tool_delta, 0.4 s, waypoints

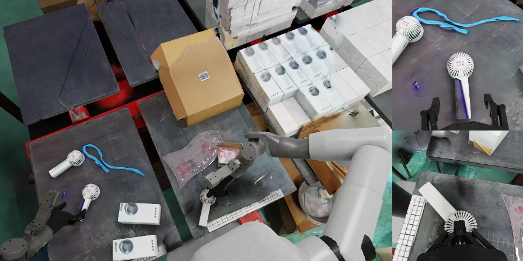R 48 984 207, -55 72 -43, -60 1 80, 0. L -436 964 156, 18 76 62, 96 0 -28, 72. Camera 1043, 0 90 43, 100 0 0

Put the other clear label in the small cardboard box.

R501503473499501499522 L500500500
